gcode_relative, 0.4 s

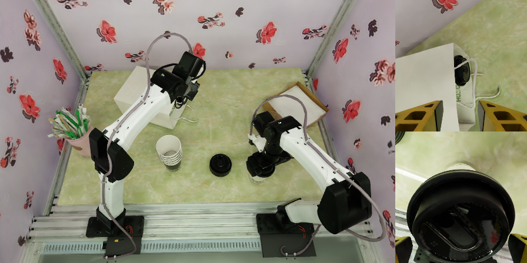R 175 -238 126, -6 -3 -100, 41 -91 0, 85. L 444 42 273, 69 -6 -72, -43 -84 -34, 32. Camera -168 8 965, 51 0 -86, -2 -100 0

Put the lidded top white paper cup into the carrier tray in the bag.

T1 G91 G1 X-0.1 Y0.5 Z-0.1 A-0.1 B-0.4 C0.0 S84.6
T2 G91 G1 X-0.1 Y0.0 Z-0.3 A0.0 B0.0 C0.0 S32.2
